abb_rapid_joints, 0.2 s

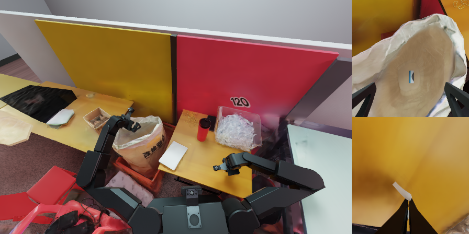R joints -128 68 119 -131 -96 35 87, 250 -269 47, 9 -8 -99, 99 8 9, 2. L joints 100 -55 -78 71 97 -19 -73, 564 332 177, 50 -38 -78, -60 -80 0, 99. Camera -68 70 942, 66 -3 -75, -6 -100 -1
T_ROB_R: MoveAbsJ [-127.9,68.2,119.1,-131.5,-95.8,34.8,86.9], vmax, fine, tool0;
T_ROB_R: g_MoveTo 1.6;
T_ROB_L: MoveAbsJ [100.1,-55.3,-78.1,71.2,96.7,-19.4,-73.1], vmax, fine, tool0;
T_ROB_L: g_MoveTo 98.7;

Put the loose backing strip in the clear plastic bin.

T_ROB_R: MoveAbsJ [-131.7,68.9,115.9,-124.9,-98.9,35.8,85.8], vmax, fine, tool0;
T_ROB_R: g_MoveTo 0.0;
T_ROB_L: g_MoveTo 100.0;
